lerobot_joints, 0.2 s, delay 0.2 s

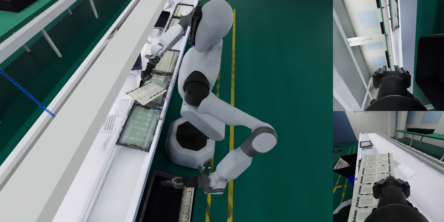R joints 29 24 -84 119 70 -15 -14, 417 -40 134, 31 73 -60, 92 -40 0, 7. L joints 145 -71 -65 -93 54 -17 -59, 70 586 110, 96 26 -8, -11 11 -99, 37. Camera 22 701 1052, 13 -52 -84, -97 -24 0
{"right_j1.pos": 28.7, "right_j2.pos": 23.7, "right_j3.pos": -84.1, "right_j4.pos": 119.2, "right_j5.pos": 70.1, "right_j6.pos": -15.2, "right_j7.pos": -14.5, "right_grip.pos": 8, "left_j1.pos": 144.8, "left_j2.pos": -71.3, "left_j3.pos": -64.8, "left_j4.pos": -93.5, "left_j5.pos": 54.0, "left_j6.pos": -16.8, "left_j7.pos": -59.0, "left_grip.pos": 41}

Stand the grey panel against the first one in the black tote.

{"right_j1.pos": 26.4, "right_j2.pos": 28.2, "right_j3.pos": -82.3, "right_j4.pos": 122.6, "right_j5.pos": 76.4, "right_j6.pos": -15.1, "right_j7.pos": -2.9, "right_grip.pos": 0, "left_j1.pos": 143.9, "left_j2.pos": -71.5, "left_j3.pos": -62.5, "left_j4.pos": -99.8, "left_j5.pos": 59.0, "left_j6.pos": -13.2, "left_j7.pos": -60.2, "left_grip.pos": 42}
